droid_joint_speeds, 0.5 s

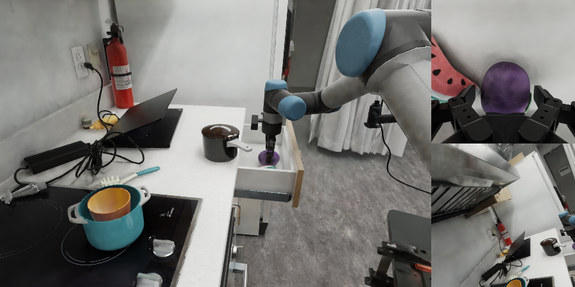R joints -230 -34 69 -126 -90 -67, 595 -510 75, 0 0 -100, 29 -96 0, 81. Camera 375 444 614, 39 -81 -45, -90 -43 0

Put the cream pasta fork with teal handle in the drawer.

[0.00, -0.24, -0.06, 0.30, 0.00, 0.00, 0.05]
